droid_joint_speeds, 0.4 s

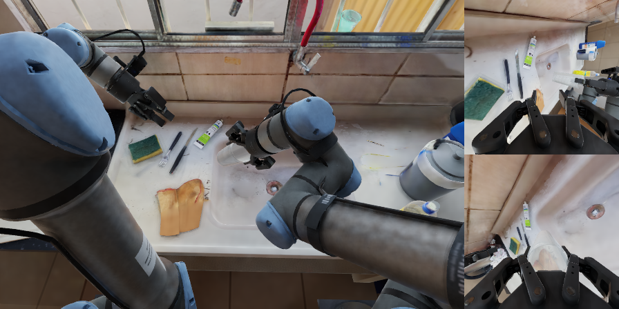R joints -43 -90 -135 -14 92 85, 430 5 249, 32 41 -86, -53 -68 -52, 68. L joints -65 -110 -95 -100 58 52, 523 219 272, -23 -69 -69, -22 -65 72, 52. Camera 44 16 846, 53 1 -85, 2 -100 0

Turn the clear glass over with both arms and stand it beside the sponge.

[0.14, -0.44, -0.35, 1.89, -0.07, 0.12, 0.69, 0.16, -0.35, 0.32, -1.24, -0.29, 0.85, 0.16]
